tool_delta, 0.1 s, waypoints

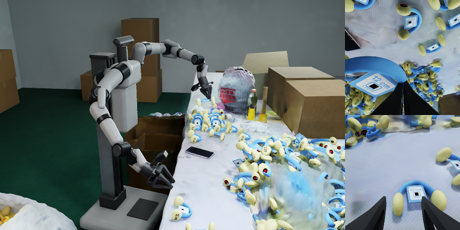R -5 704 1109, 86 47 -19, -20 -3 -98, 43. L 227 562 1846, 33 90 -29, 72 -4 70, 0. Camera 820, 0 34 94, 100 0 0

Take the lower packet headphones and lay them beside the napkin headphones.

R500500500499500501501 L515477489501511520499
